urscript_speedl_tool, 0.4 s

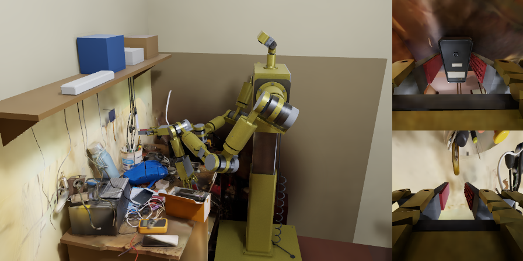R -321 705 1908, -98 13 12, -14 -11 -98, 29. L -7 908 1536, 32 94 -12, 34 1 94, 50. Camera 928, 0 34 94, 100 0 0

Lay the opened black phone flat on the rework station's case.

speedl(in_tool([0.000, 0.000, 0.000, 0.00, 0.00, 0.00]), a=5) # right
rq_move(161) # right
speedl(in_tool([-0.019, -0.002, -0.053, 0.00, 0.00, 0.00]), a=5) # left
rq_move(115) # left
